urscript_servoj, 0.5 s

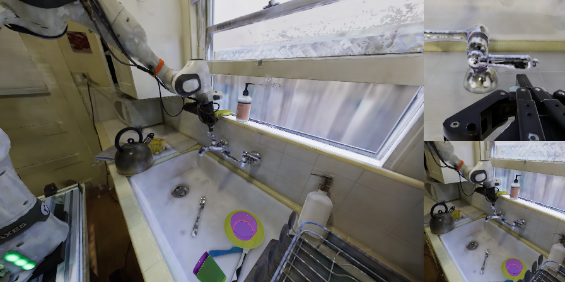R joints 37 29 -33 -107 22 145 -9, 693 76 206, 24 0 -97, -2 100 0, 0. Camera 239 -460 499, 58 67 -46, 76 -65 1
servoj([0.6533, 0.4990, -0.5822, -1.8626, 0.3775, 2.5237, -0.1550])
rq_move(255)

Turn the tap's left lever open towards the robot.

servoj([0.6145, 0.5644, -0.5461, -1.8244, 0.4284, 2.5592, -0.1762])
